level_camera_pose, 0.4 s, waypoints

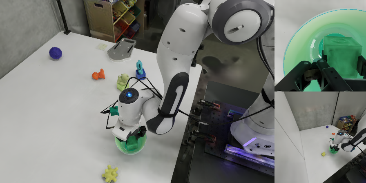R -28 839 407, 0 100 0, 97 0 24, 48. Camera 889, 0 76 65, 100 0 0
R493710352500600500597500524048

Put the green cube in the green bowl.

R493710351499600500597501523008
